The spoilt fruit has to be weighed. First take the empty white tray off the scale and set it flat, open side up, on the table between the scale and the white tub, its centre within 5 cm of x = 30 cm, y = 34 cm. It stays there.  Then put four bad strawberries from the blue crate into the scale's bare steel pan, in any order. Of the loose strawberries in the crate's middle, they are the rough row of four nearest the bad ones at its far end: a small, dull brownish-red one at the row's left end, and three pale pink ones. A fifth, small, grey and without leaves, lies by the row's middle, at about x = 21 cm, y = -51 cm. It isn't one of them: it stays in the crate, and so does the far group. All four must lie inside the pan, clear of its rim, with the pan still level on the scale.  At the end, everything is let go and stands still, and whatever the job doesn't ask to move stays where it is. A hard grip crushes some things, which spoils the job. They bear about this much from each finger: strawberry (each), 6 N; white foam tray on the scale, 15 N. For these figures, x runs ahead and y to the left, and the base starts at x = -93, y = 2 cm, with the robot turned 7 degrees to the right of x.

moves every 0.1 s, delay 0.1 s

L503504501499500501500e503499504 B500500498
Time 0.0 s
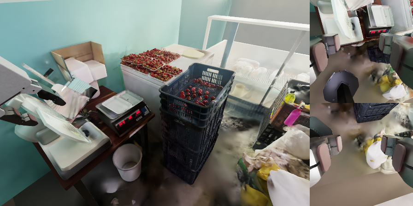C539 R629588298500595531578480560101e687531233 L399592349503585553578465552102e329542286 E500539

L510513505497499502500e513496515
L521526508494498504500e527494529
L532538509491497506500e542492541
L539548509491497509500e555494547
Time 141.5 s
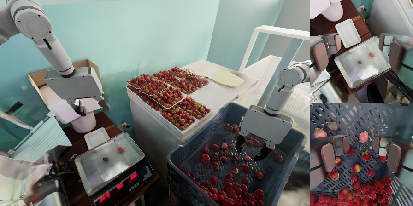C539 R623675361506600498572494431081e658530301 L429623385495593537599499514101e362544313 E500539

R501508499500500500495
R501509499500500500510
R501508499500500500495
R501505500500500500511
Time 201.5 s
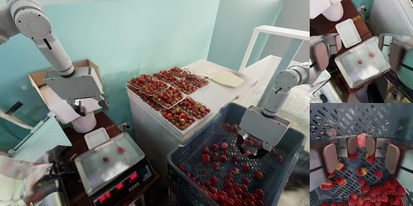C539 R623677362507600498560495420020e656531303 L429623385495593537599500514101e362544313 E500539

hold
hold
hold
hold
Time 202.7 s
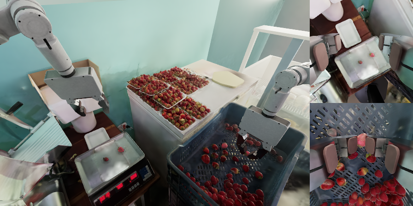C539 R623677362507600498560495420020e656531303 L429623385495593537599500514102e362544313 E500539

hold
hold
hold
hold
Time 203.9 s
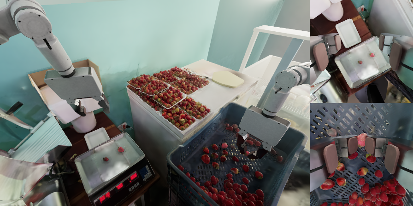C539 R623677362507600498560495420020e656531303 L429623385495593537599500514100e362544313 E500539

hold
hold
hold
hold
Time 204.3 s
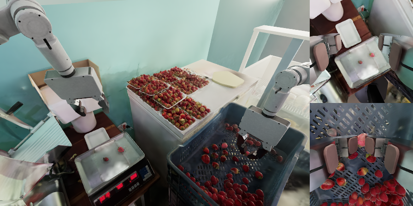C539 R623677362507600498560495420020e656531303 L429623385495593537599500514102e362544313 E500539

hold
hold
hold
hold
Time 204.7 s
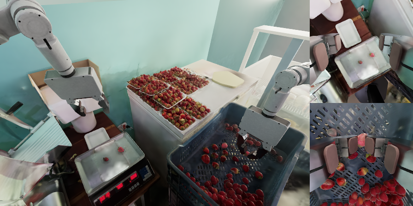C539 R623677362507600498560495420020e656531303 L429623385495593537599500514101e362544313 E500539

hold
hold
hold
hold
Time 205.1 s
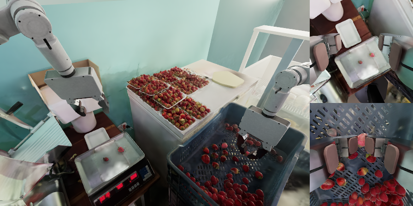C539 R623677362507600498560495420020e656531303 L429623385495593537599500514102e362544313 E500539

hold
hold
hold
hold
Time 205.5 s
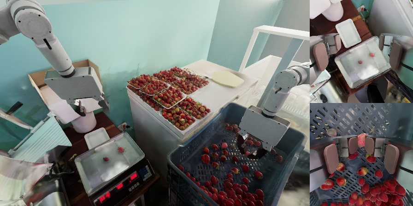C539 R623677362507600498560495420020e656531303 L429623385495593537599500514101e362544313 E500539

hold
hold
hold
hold
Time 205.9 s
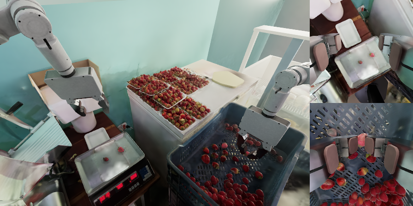C539 R623677362507600498560495420020e656531303 L429623385495593537599500514100e362544313 E500539

hold
hold
hold
hold
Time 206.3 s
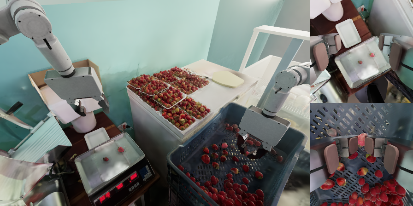C539 R623677362507600498560495420020e656531303 L429623385495593537599500514102e362544313 E500539

hold
hold
hold
hold
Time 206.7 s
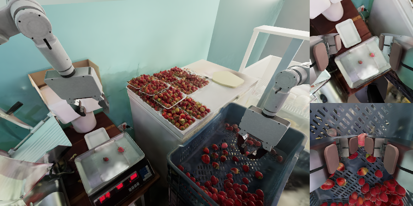C539 R623677362507600498560495420020e656531303 L429623385495593537599500514100e362544313 E500539

hold
hold
hold
hold
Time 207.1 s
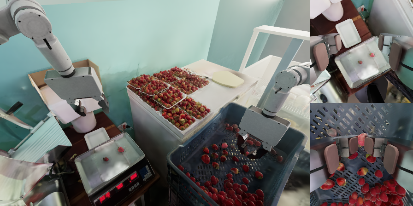C539 R623677362507600498560495420020e656531303 L429623385495593537599500514102e362544313 E500539

hold
hold
hold
hold
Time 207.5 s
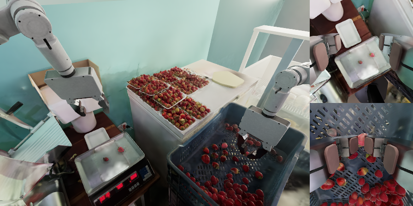C539 R623677362507600498560495420020e656531303 L429623385495593537599500514100e362544313 E500539

hold
hold
hold
hold
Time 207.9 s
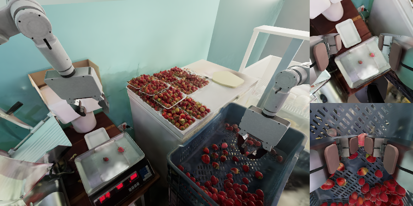C539 R623677362507600498560495420020e656531303 L429623385495593537599500514102e362544313 E500539

hold
hold
hold
hold
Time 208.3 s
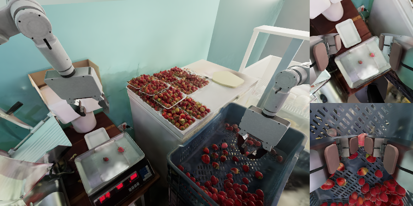C539 R623677362507600498560495420020e656531303 L429623385495593537599500514101e362544313 E500539

hold
hold
hold
hold
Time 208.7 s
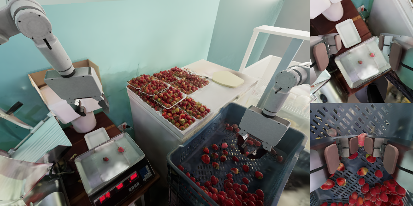C539 R623677362507600498560495420020e656531303 L429623385495593537599500514100e362544313 E500539

hold
hold
hold
hold
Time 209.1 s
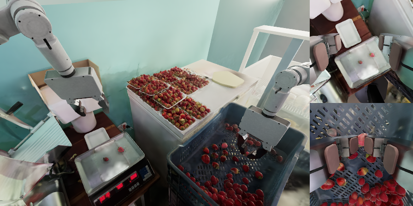C539 R623677362507600498560495420020e656531303 L429623385495593537599500514102e362544313 E500539

hold
hold
hold
hold
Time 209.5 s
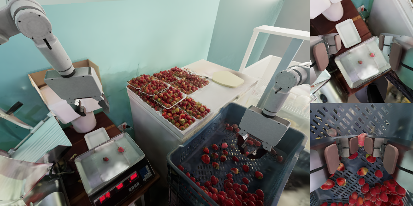C539 R623677362507600498560495420020e656531303 L429623385495593537599500514100e362544313 E500539

hold
hold
hold
hold
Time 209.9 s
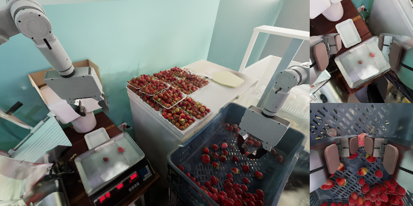C539 R623677362507600498560495420020e656531303 L429623385495593537599500514102e362544313 E500539

hold
hold
hold
hold
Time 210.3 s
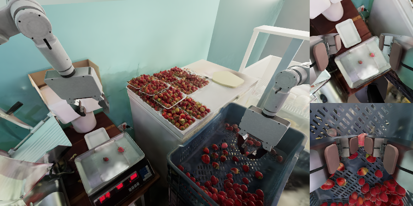C539 R623677362507600498560495420020e656531303 L429623385495593537599500514100e362544313 E500539

hold
hold
hold
hold
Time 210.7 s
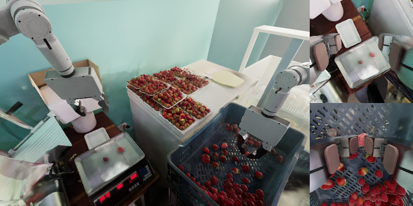C539 R623677362507600498560495420020e656531303 L429623385495593537599500514102e362544313 E500539

hold
hold
hold
hold
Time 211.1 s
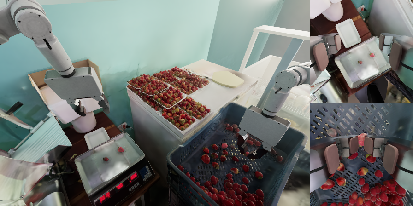C539 R623677362507600498560495420020e656531303 L429623385495593537599500514101e362544313 E500539

hold
hold
hold
hold
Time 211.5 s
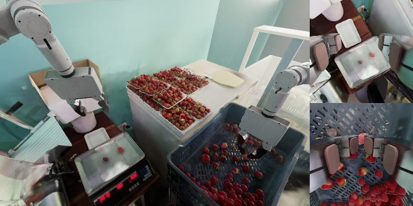C539 R623677362507600498560495420020e656531303 L429623385495593537599500514101e362544313 E500539

hold
hold
hold
hold
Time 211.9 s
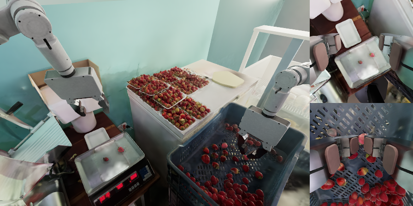C539 R623677362507600498560495420020e656531303 L429623385495593537599500514102e362544313 E500539

hold
hold
hold
hold
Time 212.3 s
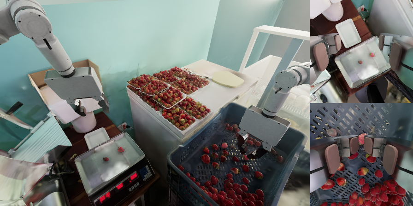C539 R623677362507600498560495420020e656531303 L429623385495593537599500514100e362544313 E500539

hold
hold
hold
hold
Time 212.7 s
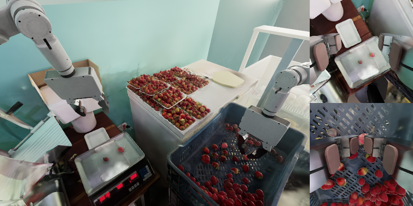C539 R623677362507600498560495420020e656531303 L429623385495593537599500514102e362544313 E500539

hold
hold
hold
hold
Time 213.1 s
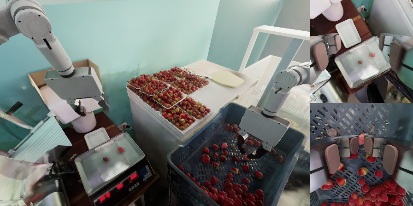C539 R623677362507600498560495420020e656531303 L428623385495593537599500514100e362544313 E500539

hold
hold
hold
hold
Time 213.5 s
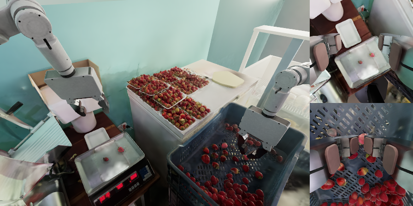C539 R623677362507600498560495420020e656531303 L428623385495593537599500514102e362544313 E500539

hold
hold
hold
hold
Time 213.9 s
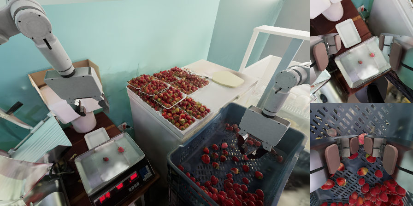C539 R623677362507600498560495420020e656531303 L428623385495593537599500514101e362544313 E500539

hold
hold
hold
hold
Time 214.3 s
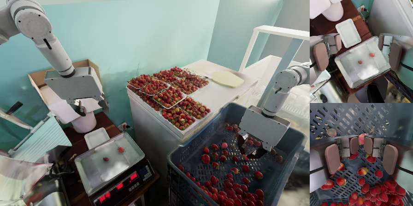C539 R623677362507600498560495420020e656531303 L428623385495593537599500514102e362544313 E500539

hold
hold
hold
hold
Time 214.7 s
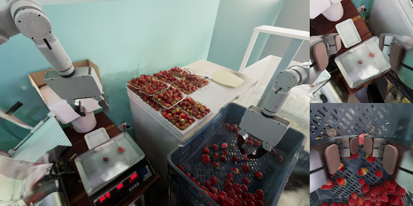C539 R623677362507600498560495420020e656531303 L428623385495593537599500514101e362544313 E500539

hold
hold
hold
hold
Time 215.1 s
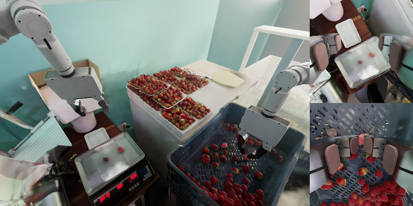C539 R623677362507600498560495420020e656531303 L428623385495593537599500514101e362544313 E500539

hold
hold
hold
hold
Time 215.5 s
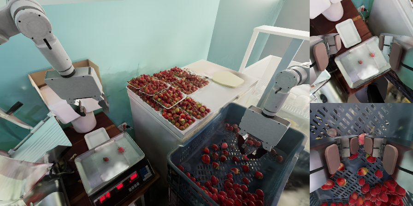C539 R623677362507600498560495420020e656531303 L428623385495593537599500514102e362544313 E500539

hold
hold
hold
R500495500499500500540
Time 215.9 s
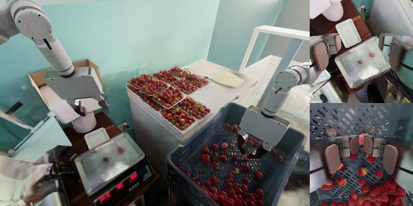C539 R623677362507600498560495420020e656531303 L428623385495593537599500514100e362544313 E500539

R500489500499500500540
R500487501499500500540
R499486501500500500540
R499487501500500500525
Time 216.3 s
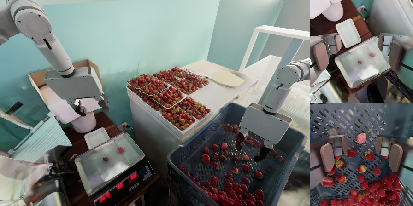C539 R623672362507600497559494420093e656529302 L428623385495593537599500514102e362544313 E500539

R499488501500500500506
R499493501
R500497501
hold
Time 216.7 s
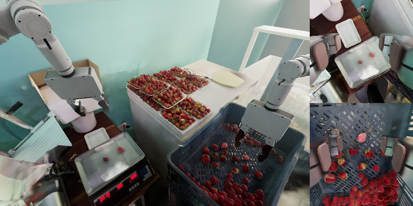C539 R623669362507600497559493420099e656528302 L428623385495593537599500514100e362544313 E500539

hold
hold
hold
hold
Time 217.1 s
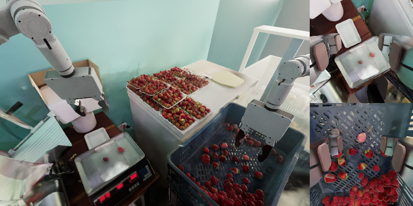C539 R623669362507600497559493420099e656528302 L428623385495593537599500514102e362544313 E500539

hold
hold
hold
hold
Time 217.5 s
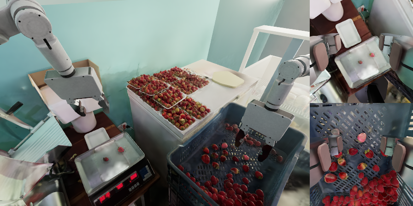C539 R623669362507600497559493420099e656528302 L428623385495593537599500514101e362544313 E500539

hold
hold
hold
hold
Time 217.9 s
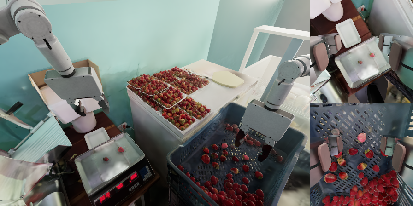C539 R623669362507600497559493420099e656528302 L428623385495593537599500514100e362544313 E500539

hold
hold
hold
hold
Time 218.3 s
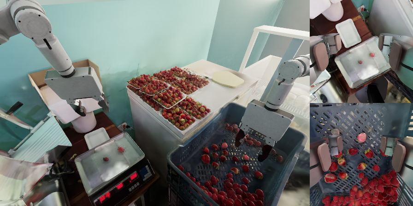C539 R623669362507600497559493420099e656528302 L428623385495593537599500514102e362544313 E500539

hold
hold
hold
hold
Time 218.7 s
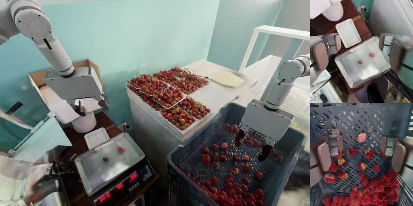C539 R623669362507600497559493420100e656528302 L428623385495593537599500514100e362544313 E500539

hold
hold
hold
hold
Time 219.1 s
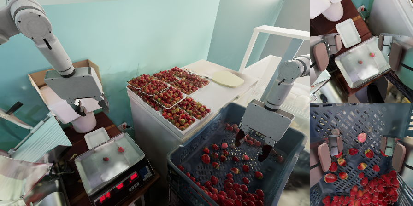C539 R623669362507600497559493420100e656528302 L428623385495593537599500514102e362544313 E500539

hold
hold
hold
hold
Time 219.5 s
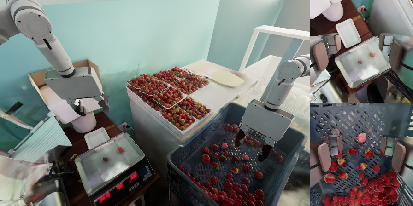C539 R623669362507600497559493420100e656528302 L428623385495593537599500514101e362544313 E500539

hold
hold
hold
hold
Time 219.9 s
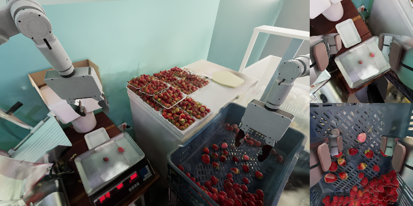C539 R623669362507600497559493420100e656528302 L428623385495593537599500514101e362544313 E500539

hold
hold
hold
hold
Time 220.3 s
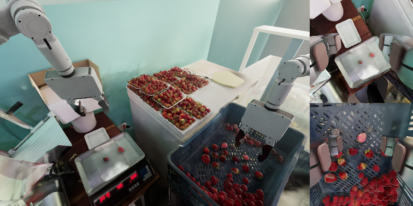C539 R623669362507600497559493420100e656528302 L428623385495593537599500514102e362544313 E500539

hold
hold
hold
hold
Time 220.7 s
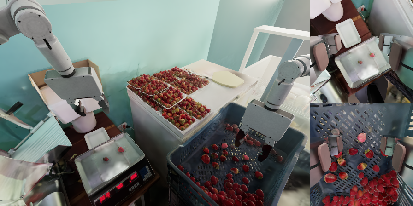C539 R623669362507600497559493420100e656528302 L428623385495593537599500514100e362544313 E500539

hold
hold
hold
hold
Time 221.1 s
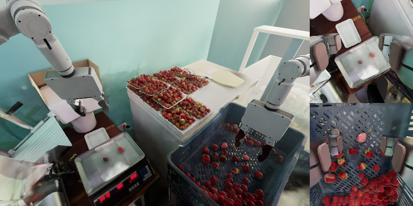C539 R623669362507600497559493420100e656528302 L428623385495593537599500514102e362544313 E500539

hold
hold
hold
hold
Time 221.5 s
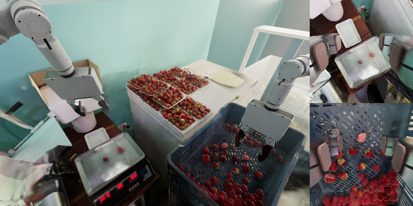C539 R623669362507600497559493420100e656528302 L428623385495593537599500514100e362544313 E500539

hold
hold
hold
hold
